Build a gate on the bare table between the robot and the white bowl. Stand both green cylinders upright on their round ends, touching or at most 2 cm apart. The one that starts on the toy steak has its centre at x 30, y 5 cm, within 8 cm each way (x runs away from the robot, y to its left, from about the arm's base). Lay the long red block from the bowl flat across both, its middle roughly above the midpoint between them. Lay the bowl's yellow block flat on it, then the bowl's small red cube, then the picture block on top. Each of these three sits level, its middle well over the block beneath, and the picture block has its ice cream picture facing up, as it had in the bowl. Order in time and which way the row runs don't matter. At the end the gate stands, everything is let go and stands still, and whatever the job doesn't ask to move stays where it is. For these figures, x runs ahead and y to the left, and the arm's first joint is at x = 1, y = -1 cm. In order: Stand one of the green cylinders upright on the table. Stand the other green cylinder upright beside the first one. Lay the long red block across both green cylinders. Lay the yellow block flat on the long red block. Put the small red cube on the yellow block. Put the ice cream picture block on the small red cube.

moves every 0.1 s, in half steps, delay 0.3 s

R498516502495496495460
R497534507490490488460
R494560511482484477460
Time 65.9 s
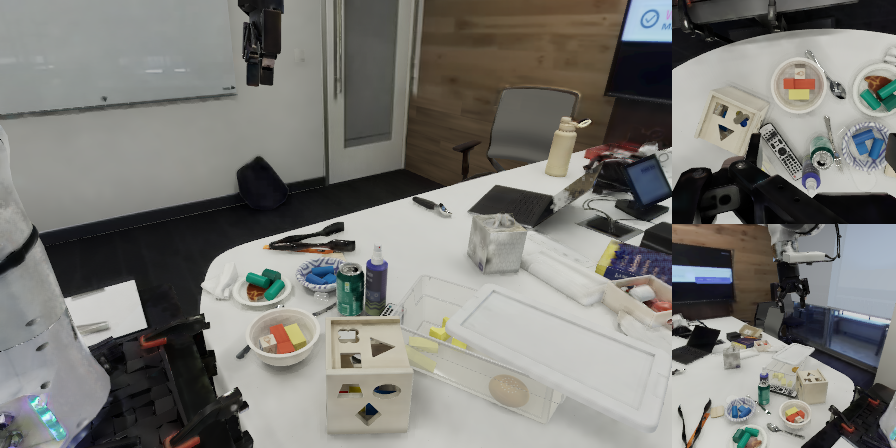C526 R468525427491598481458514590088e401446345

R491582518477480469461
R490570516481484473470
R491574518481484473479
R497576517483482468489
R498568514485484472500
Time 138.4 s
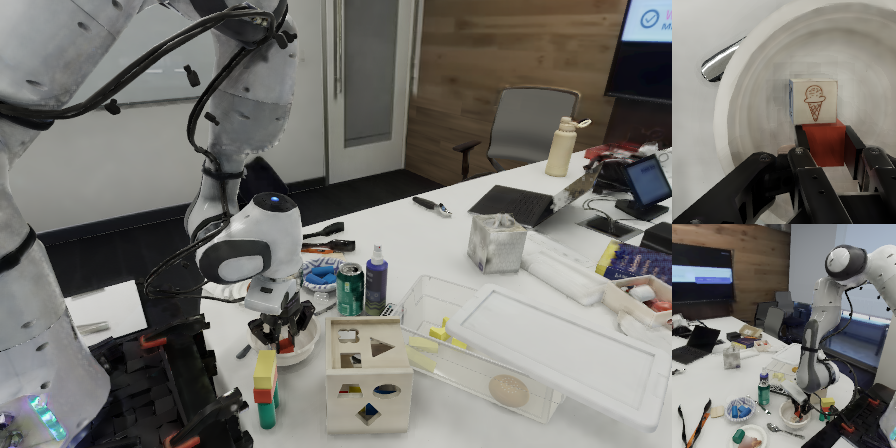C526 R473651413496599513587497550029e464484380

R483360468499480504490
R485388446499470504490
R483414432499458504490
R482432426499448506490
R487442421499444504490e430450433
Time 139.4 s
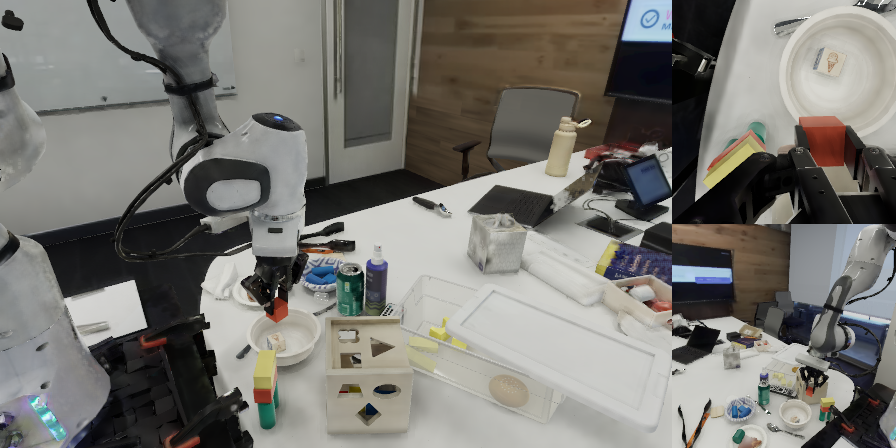C526 R472616400488599511562498578029e440454356

R489476433501442504490
R489482435499442506490
R490488437499442506490
R492490455499456504490
R497506468498470502490
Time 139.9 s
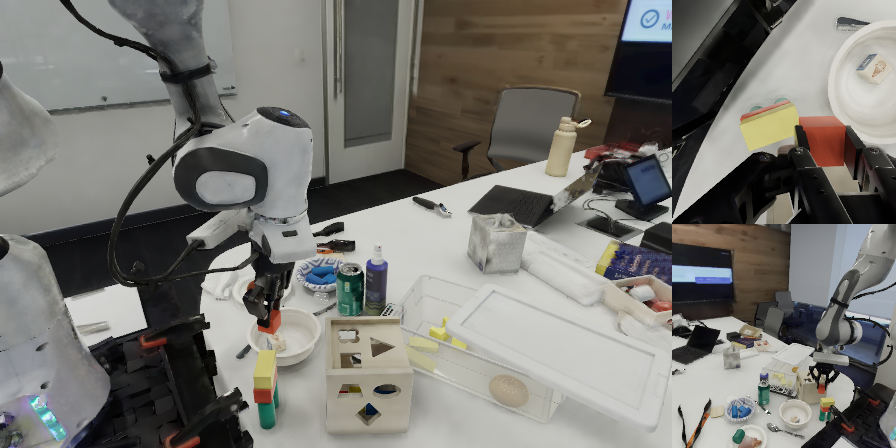C526 R470613387483598506527499596029e433451351

R498518478498480502490
R499526484500486502490
R501532492503490504490
R502532500502494502490
R503530504
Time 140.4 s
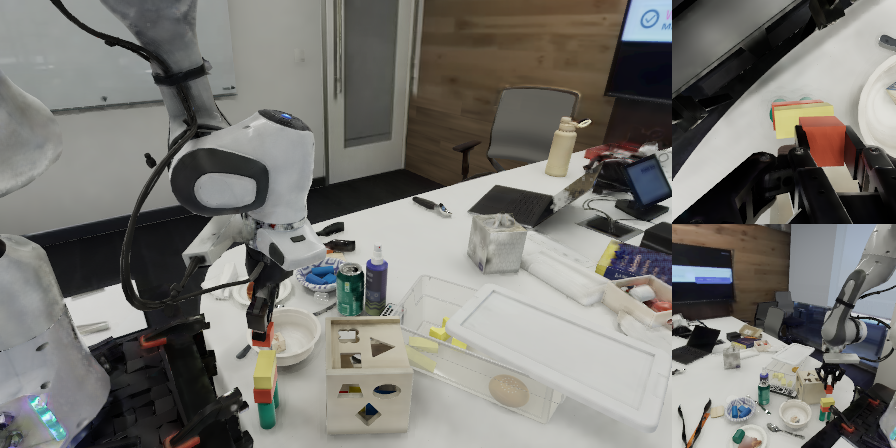C526 R469614380481598501507501600029e433450350

R503526508502496502490
R506524511
R508524511
R510518512
R510514512
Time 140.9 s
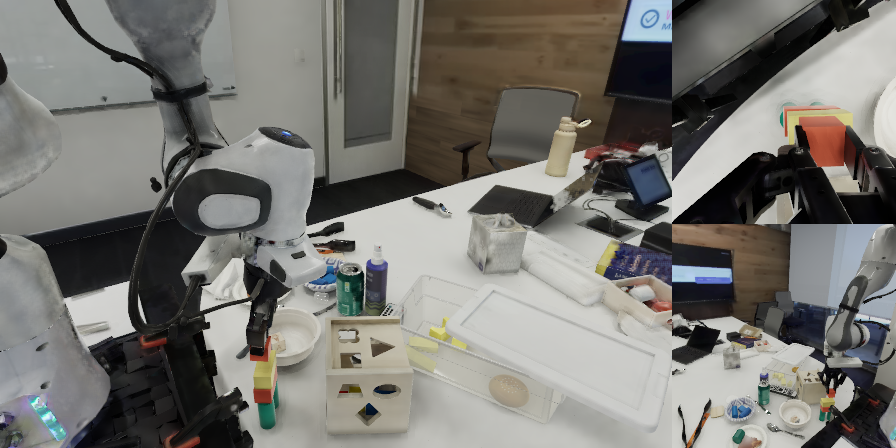C526 R468618378480598501503500600029e439453348

R511508514
R512504514
R512504514
R512502512
R510504511
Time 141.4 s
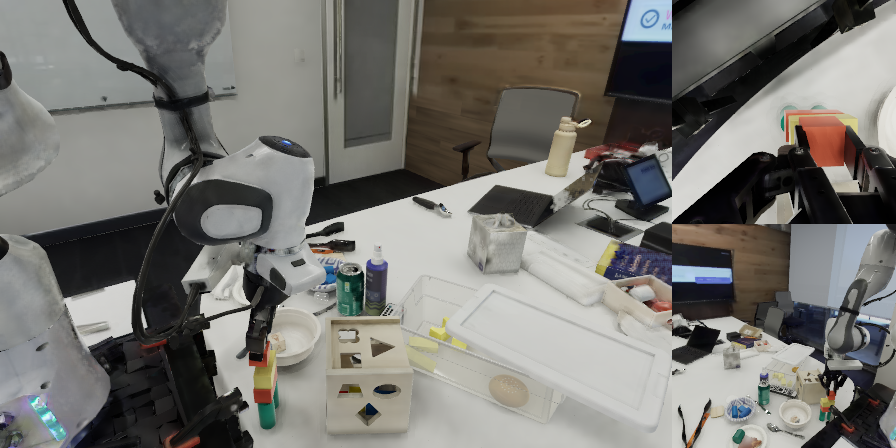C526 R468621377480598501503500600029e442454348

R505504507
R503502504
hold
hold
hold
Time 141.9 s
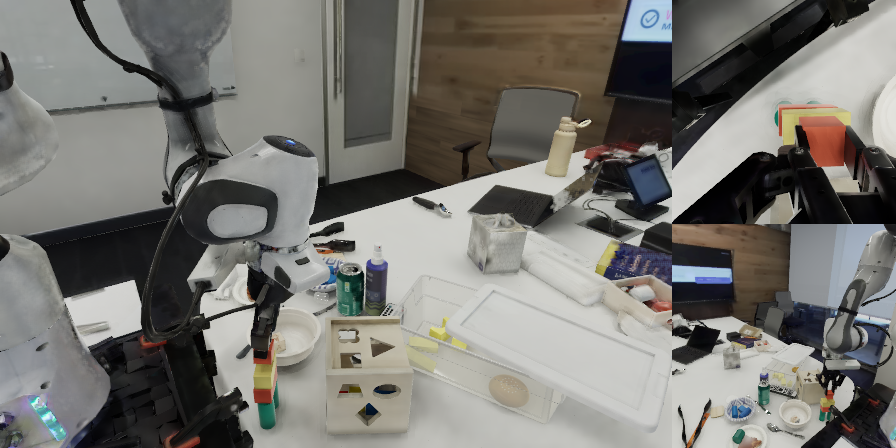C526 R469621379480598501503499600029e443455348

hold
R498504498499498496490
R496510501498498490490
R494512503500498490490
R488514502501500492490
R488514500
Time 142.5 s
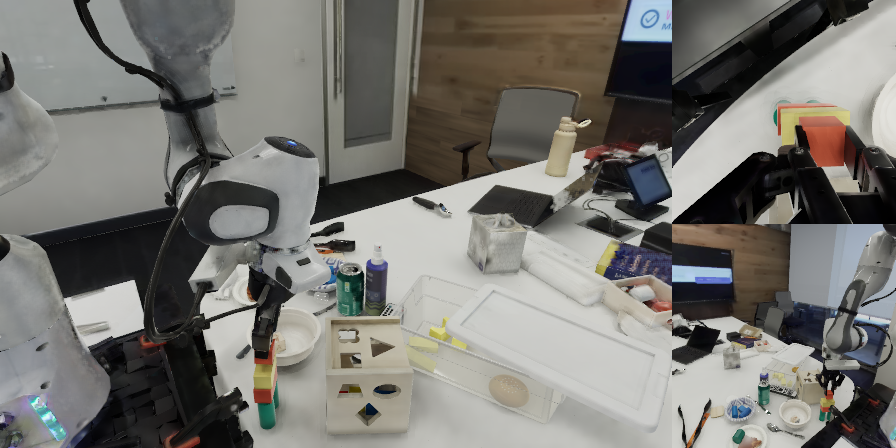C526 R470621379481598501502499600029e444455349

R491514497
R493512497
R494510499
R494510499
R494508499
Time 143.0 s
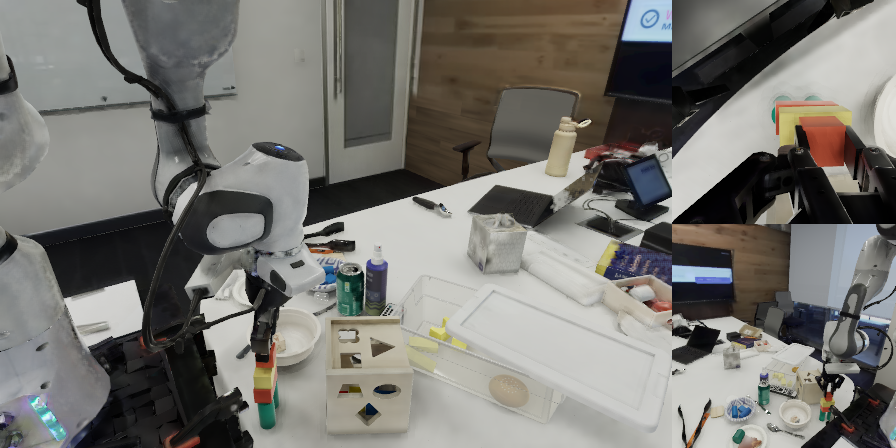C526 R470624380485599501502500600029e446456351

R500500500
hold
hold
hold
R500500500500500500516
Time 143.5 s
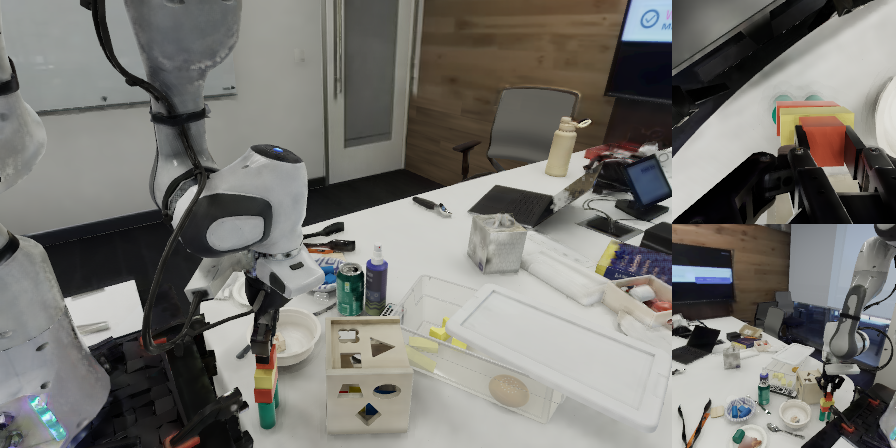C526 R470624380485599501502500600029e447457352

R500500500500500500516
R500500500500500500516
R500500500500500500510
R502474500
R502450500
R505422517500490500500
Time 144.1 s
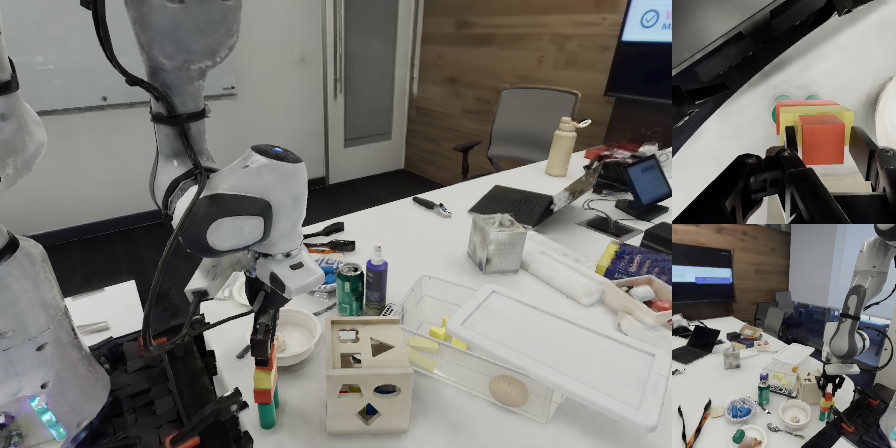C526 R470624380486599501502500600044e446456352

R507402529498480500500
R504424548498468498500
R502454562497460496500
R497482553498464498500
R494508562498462502500
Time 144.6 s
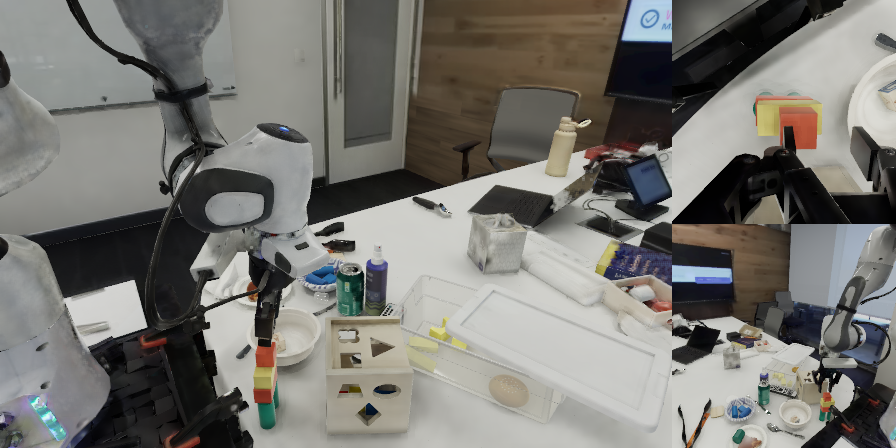C526 R471616386484599503498497600045e440453350

R494522572499462504500
R494528572499466506500
R495538578499466508500
R497546580499464506500
R498546573499468506500
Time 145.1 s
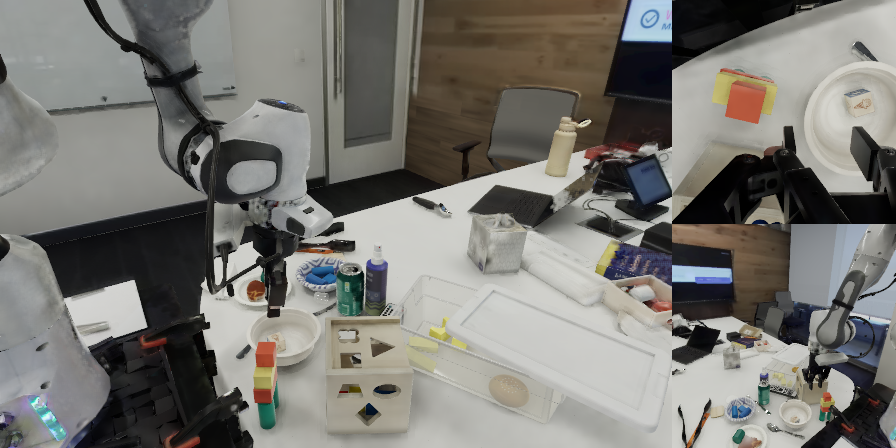C526 R471613398487599500474497597045e437452353

R495558570499470506500
R495568566497470507500
R496572561497472505500
R497560545496478503500
R496558527496488503500
